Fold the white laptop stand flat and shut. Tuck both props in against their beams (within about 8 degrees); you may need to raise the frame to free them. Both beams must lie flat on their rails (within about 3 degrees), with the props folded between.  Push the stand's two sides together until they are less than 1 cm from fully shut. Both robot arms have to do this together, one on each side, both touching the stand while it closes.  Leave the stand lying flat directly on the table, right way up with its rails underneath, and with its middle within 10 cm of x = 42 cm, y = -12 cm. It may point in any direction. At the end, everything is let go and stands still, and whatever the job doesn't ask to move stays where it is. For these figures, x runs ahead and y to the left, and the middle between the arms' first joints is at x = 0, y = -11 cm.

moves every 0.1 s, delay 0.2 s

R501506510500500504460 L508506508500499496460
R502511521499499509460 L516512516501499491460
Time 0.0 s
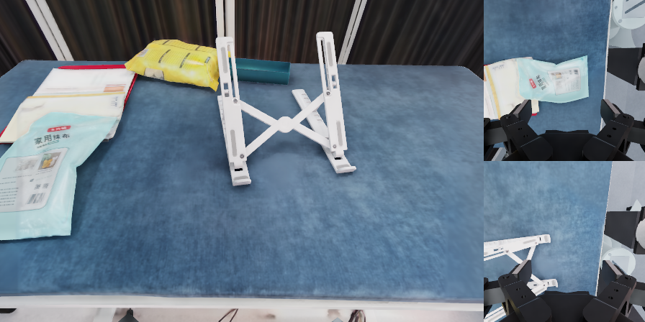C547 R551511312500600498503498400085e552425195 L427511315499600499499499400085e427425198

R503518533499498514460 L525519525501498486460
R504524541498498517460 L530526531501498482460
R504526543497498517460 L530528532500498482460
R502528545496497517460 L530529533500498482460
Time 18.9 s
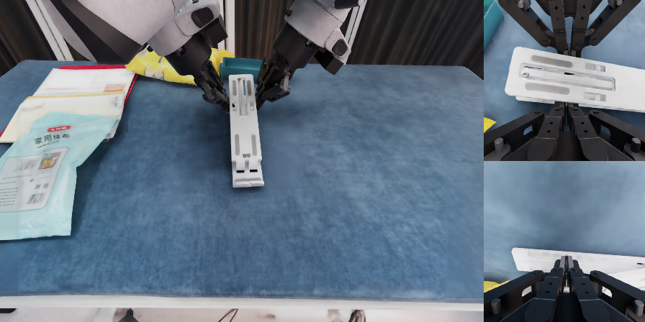C547 R505578368450586492515500401001e539443288 L493579367549587507515500401001e451441284

hold
hold
hold
hold
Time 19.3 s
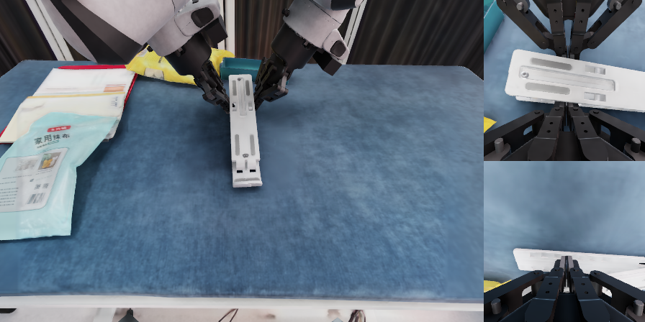C547 R505578368450586493514500401001e539443288 L493579367549587507515500401001e451441284

hold
hold
hold
hold
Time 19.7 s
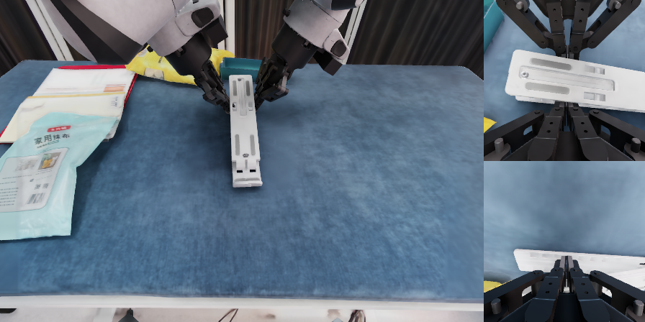C547 R505578369450587493514500401001e539443288 L493579367549587507515500401001e451441284

hold
R501502500 L498500499
R504504501 L496502500
R507504501 L494502500
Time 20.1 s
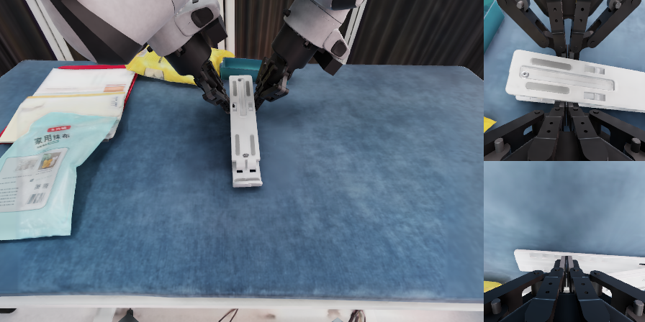C547 R505578369450587493514500401001e539443288 L493579367549587507515500401001e450441285

R510505501 L491503499
R514504501 L487502498
R518504500 L484501498
R523490500499499500540 L479487497500502500540
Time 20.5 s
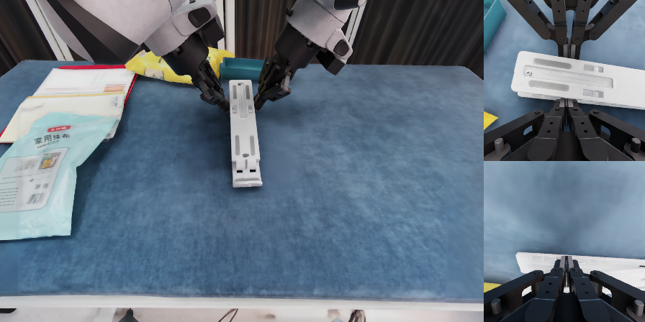C547 R507579369451587494513500401001e539443288 L491579368549587508516500401001e450441285

R527476499499498501540 L475473496500503500540
R529455498499497501540 L472452495500503499540
R529437496499497501540 L471435492499502498540
R527430494499498501540 L474429490498501497540
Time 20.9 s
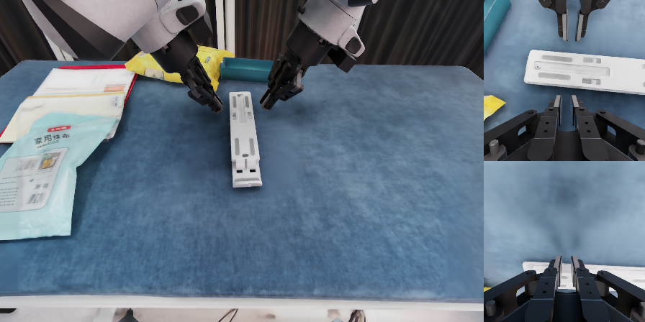C547 R514576371452587495512501401022e541441286 L484576369547588508515501401022e447438283

R523432491498499501540 L478430487498500497540
R515453488497499501540 L486451485498500498540
R509475486497498500537 L494472484497501498537
R505492486497498500528 L499490485497501498528
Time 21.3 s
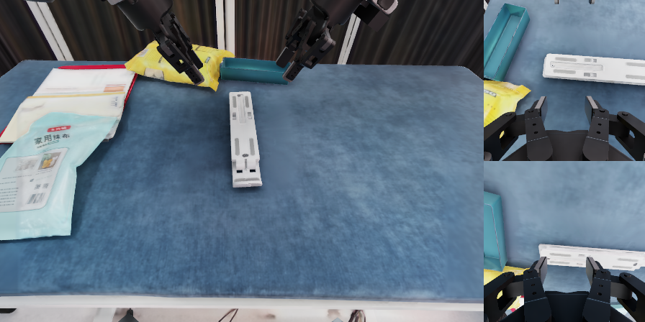C547 R521556373450587496512503401057e545434279 L476557370548587510515503401056e441431275

R503501487496498499519 L501499487497501498520
R503502489496498499510 L500501489497501499511
R503501491497498499500 L501499492497501498500
R502499494 L501497494
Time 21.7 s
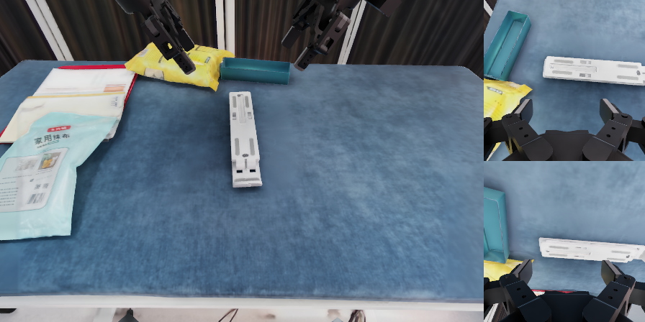C547 R521554371450587495513502401085e546432276 L476555368548587509514502401085e439428271

R502498497 L500496497
R501498498 L500496499
R500497500 L501497499
R499498500
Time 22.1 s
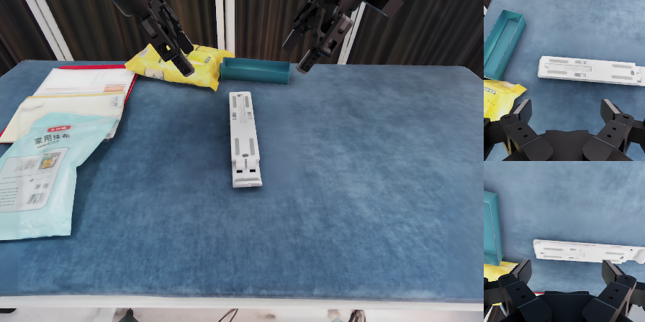C547 R522555369451587493514500401085e546432276 L476554367550587506514499401085e439428271

R499498500
hold
hold
hold
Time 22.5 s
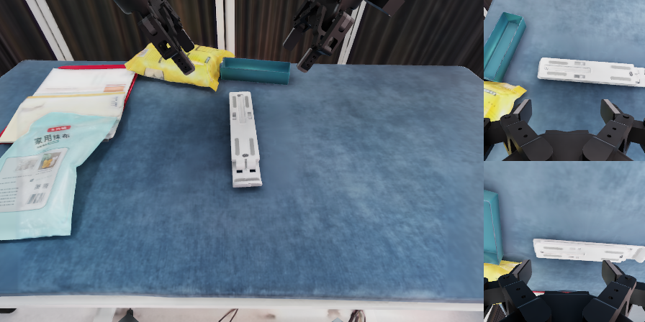C547 R522554369451587493514500401085e547432276 L476554366550587506513499401085e439428270

hold
hold
hold
hold
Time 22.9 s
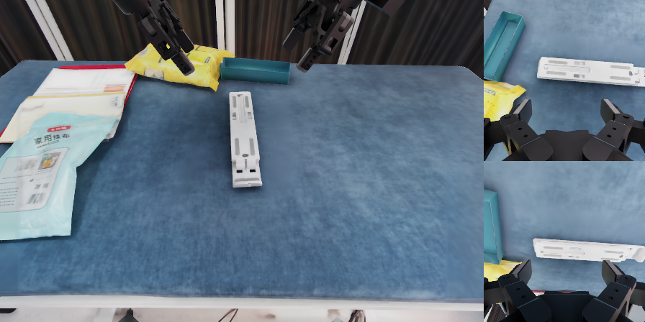C547 R522554369451587493514500401085e547432276 L476554366550587506514499401085e439428270

hold
hold
hold
hold
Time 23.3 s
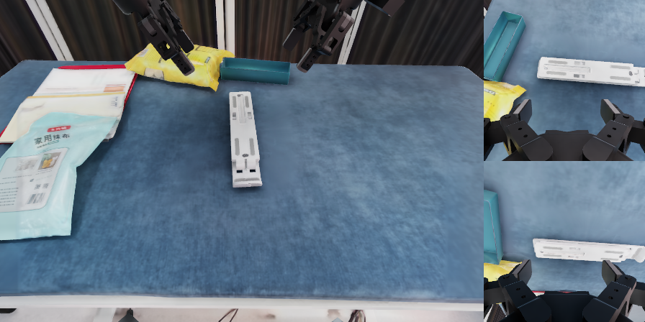C547 R522554369451587493514500401085e547432276 L476554366550587506514499401085e439428270

hold
hold
hold
hold
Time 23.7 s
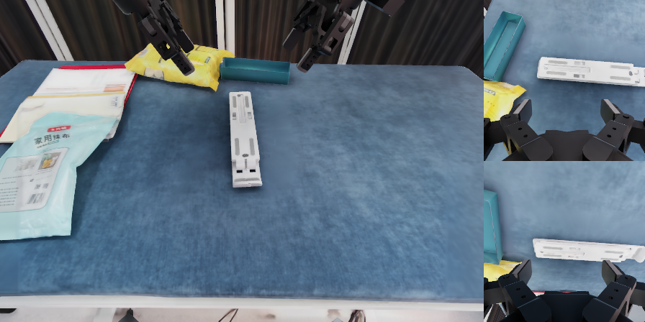C547 R522554369451587493514500401085e547432276 L476554366550587506514499401085e439428270

done
